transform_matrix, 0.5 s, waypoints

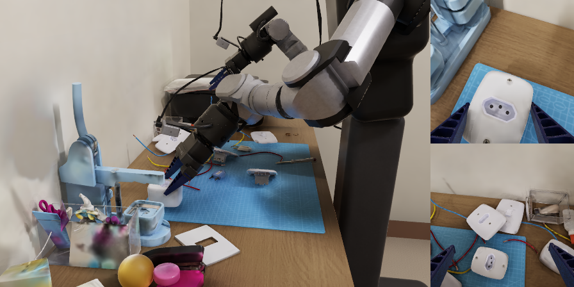R 435 -218 219, 79 12 -60, 15 -99 0, 103. L 470 264 60, 66 26 -71, 37 -93 0, 69. Camera 209 1135 481, 15 -93 -33, -99 -16 0
right matrix: 0.590 0.151 0.793 0.435 0.087 -0.988 0.124 -0.218 0.802 -0.004 -0.597 0.219; gripper: 0.103
left matrix: 0.658 0.368 0.657 0.470 0.263 -0.930 0.258 0.264 0.705 0.003 -0.709 0.060; gripper: 0.069

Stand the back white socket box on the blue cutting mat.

left matrix: 0.650 0.376 0.660 0.469 0.265 -0.927 0.267 0.268 0.712 0.002 -0.702 0.047; gripper: 0.028
